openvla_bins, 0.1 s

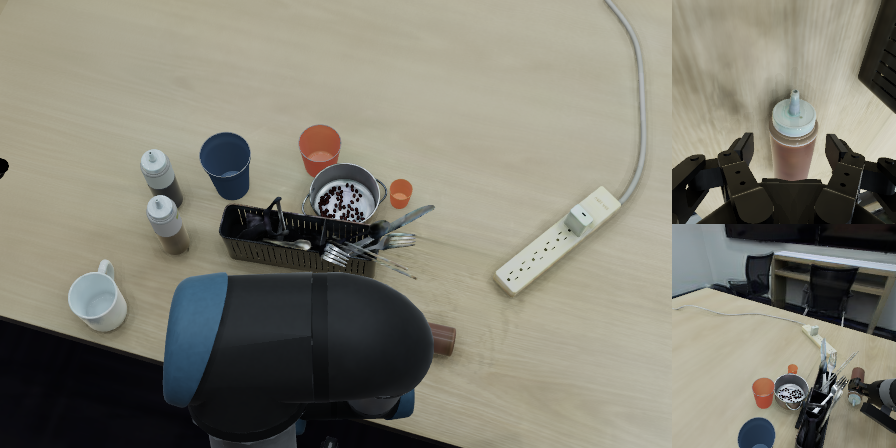R 55 168 1356, 56 16 82, 20 -98 6, 64. Camera 1360, 0 -40 -92

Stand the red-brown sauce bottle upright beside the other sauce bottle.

129 128 129 128 128 128 193
